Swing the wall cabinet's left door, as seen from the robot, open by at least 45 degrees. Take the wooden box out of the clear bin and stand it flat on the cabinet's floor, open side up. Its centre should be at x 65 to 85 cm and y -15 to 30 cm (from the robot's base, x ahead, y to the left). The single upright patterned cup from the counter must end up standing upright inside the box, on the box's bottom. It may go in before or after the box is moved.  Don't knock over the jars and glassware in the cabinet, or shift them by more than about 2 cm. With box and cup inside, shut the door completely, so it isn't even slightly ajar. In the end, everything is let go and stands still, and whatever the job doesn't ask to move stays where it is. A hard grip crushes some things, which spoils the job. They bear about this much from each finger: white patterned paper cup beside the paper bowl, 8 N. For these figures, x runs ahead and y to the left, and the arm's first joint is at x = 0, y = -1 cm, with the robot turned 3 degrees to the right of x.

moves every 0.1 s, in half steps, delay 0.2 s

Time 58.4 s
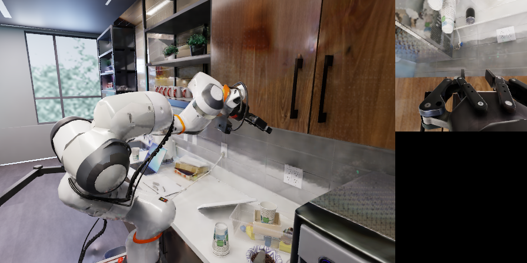C512 R568539466581556519476502597046e439539369

R501380449504458507500
R499386454504458507500
R500392459505460509500
R495420475505466509500
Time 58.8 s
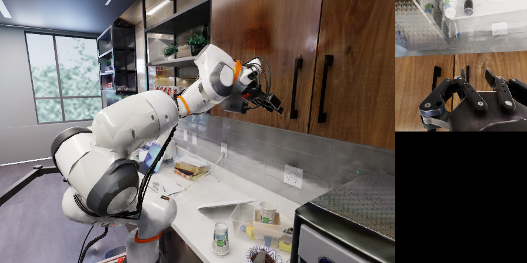C512 R572519454577555532460503591046e446544363

R491442489503472510500
R485474506502480508500
R479494516502484508500
R478506522502488508500
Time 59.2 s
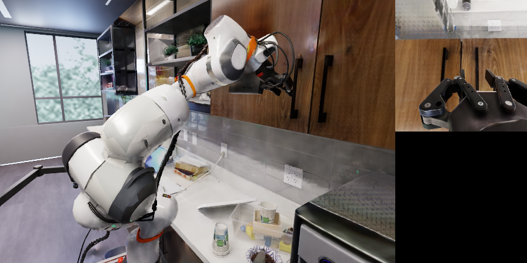C512 R575507448573555541450502586046e454546361

R476510523502490508500
R477510520502490508500
R477510520502490508500
R479508516503492505500
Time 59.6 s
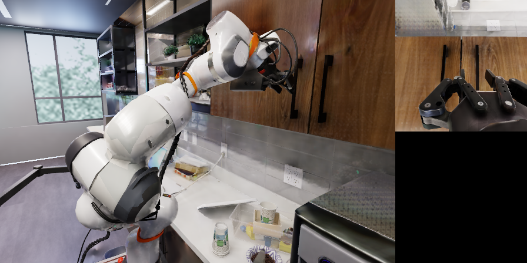C512 R575507448572556542448502586046e455546361

R484502512502494503500
R487500505
R490498499
R495498496
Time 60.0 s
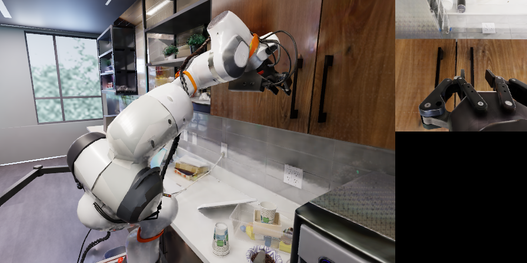C512 R573508451569557544446500584046e456546361

R498500497
hold
hold
R499504503
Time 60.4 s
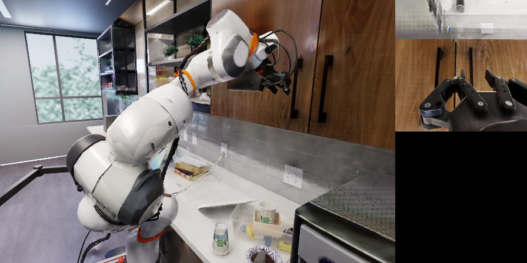C512 R572507450569557545445500584046e456547360

R501504502
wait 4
R506504503
R511504507
R528504517
R543506524
R566506539
